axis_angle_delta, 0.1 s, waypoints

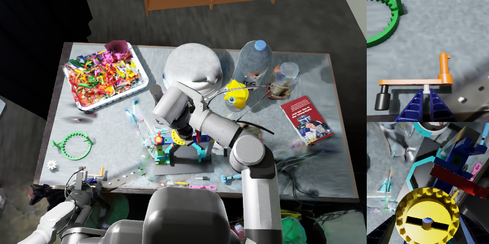R 442 -9 306, 10 -18 -98, -83 -56 1, 82. L 299 375 52, 72 -3 -70, -1 -100 3, 11. Camera 39 -12 1326, 40 0 -91, 5 -100 2

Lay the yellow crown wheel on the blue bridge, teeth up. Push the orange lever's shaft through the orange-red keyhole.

right position: -0.2 -0.2 -1.0; rotation: -0.52 0.05 -0.86 2.0; gripper: 6.7
left position: 0.0 0.1 0.0; rotation: 0.14 -0.58 -0.80 0.2; gripper: 0.0
